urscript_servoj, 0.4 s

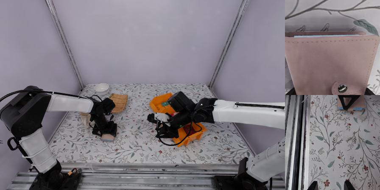R joints 54 85 59 -28 -22 -25, 169 -52 155, 3 66 -75, 100 -5 -1, 33. L joints -32 100 56 -43 7 -27, 238 225 22, -2 -13 -99, -10 -99 13, 79. Camera -169 8 666, 77 2 -64, 2 -100 -1
servoj([0.9512, 1.4915, 1.0345, -0.4853, -0.3763, -0.4426]) # right
rq_move(162) # right
servoj([-0.5596, 1.7508, 0.9716, -0.7448, 0.1223, -0.4718]) # left
rq_move(29) # left

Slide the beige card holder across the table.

rq_move(165) # right
servoj([-0.8246, 1.7333, 0.9803, -0.7356, 0.1189, -0.7974]) # left
rq_move(42) # left
